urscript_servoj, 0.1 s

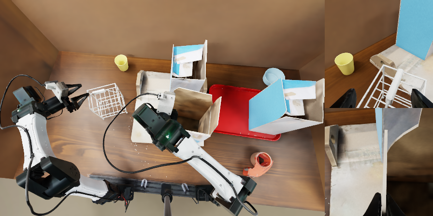R joints 48 104 106 -65 37 49, 350 -1 291, 68 -11 -72, -17 -98 -1, 6. L joints 36 110 97 -54 73 67, 430 354 292, 65 -72 -26, -74 -67 0, 54. Camera 140 9 924, 32 0 -95, 0 -100 0
servoj([0.8411, 1.8075, 1.8515, -1.1386, 0.6449, 0.8619]) # right
rq_move(240) # right
servoj([0.6348, 1.9183, 1.6881, -0.9361, 1.2737, 1.1689]) # left
rq_move(109) # left

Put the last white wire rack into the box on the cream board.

servoj([0.8414, 1.8229, 1.8418, -1.1399, 0.6410, 0.8655]) # right
rq_move(255) # right
rq_move(107) # left
